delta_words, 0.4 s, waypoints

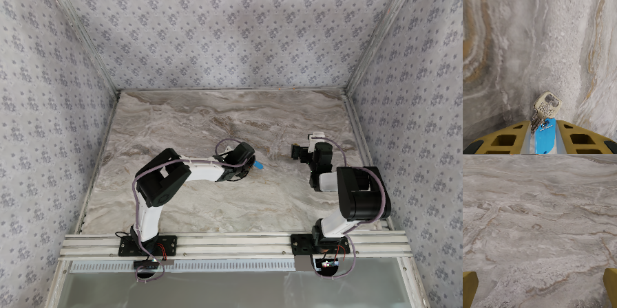R 307 887 557, 3 46 89, 100 -3 -2, 93. L 66 925 502, 42 73 53, 45 -68 58, 16. Camera 947, -1 86 51, 100 1 0

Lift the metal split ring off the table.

R right 0 L left 1 down 1 away 2 tipaway 0 close 1
